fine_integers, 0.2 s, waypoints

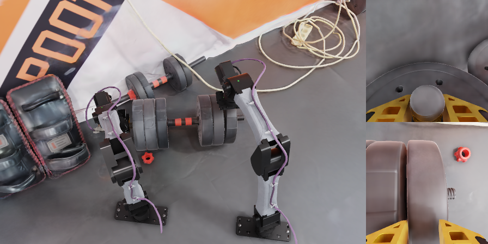R 394 -59 225, 38 -2 -93, 20 -98 10, 26. L 319 342 103, 41 -17 -89, 90 20 38, 24. Camera -361 20 1265, 53 7 -84, 13 -99 0
39363,-5890,22465,30064,3268,5847,2583,31932,34219,10320,17428,20541,1889,2447

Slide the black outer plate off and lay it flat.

38937,-8448,20170,30405,2881,4371,2538,31878,34102,10337,17525,20499,1880,0
